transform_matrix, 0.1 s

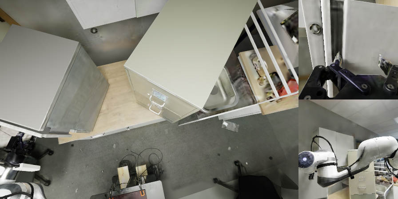R 710 327 575, 90 -34 -27, -25 10 -96, 84. Camera 576 -259 1385, 22 -6 -97, -19 -98 1
matrix: -0.352 -0.247 0.903 0.710 -0.936 0.097 -0.339 0.327 -0.004 -0.964 -0.265 0.575; gripper: 0.084

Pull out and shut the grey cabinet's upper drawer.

matrix: -0.350 -0.249 0.903 0.734 -0.937 0.092 -0.337 0.312 0.001 -0.964 -0.266 0.577
